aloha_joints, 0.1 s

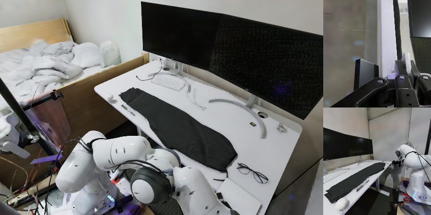R joints -56 63 -34 -77 83 47 -57, 338 -454 4, 64 77 0, -1 1 100, 7. Camera -37 -471 773, 53 53 -66, 70 -71 0
[-0.977, 1.102, -0.586, -1.346, 1.446, 0.822, -0.987, 0.08]

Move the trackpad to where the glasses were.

[-0.974, 1.097, -0.586, -1.350, 1.447, 0.821, -0.979, 0.02]
